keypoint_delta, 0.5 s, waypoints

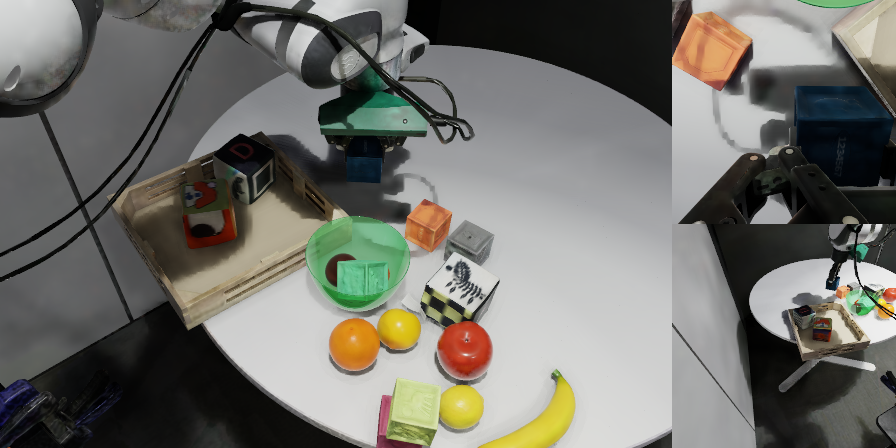R 45 609 727, 2 99 16, -100 1 5, 51. Camera 746, 0 73 69, 100 0 0

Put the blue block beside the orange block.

R549578511471502474562501505
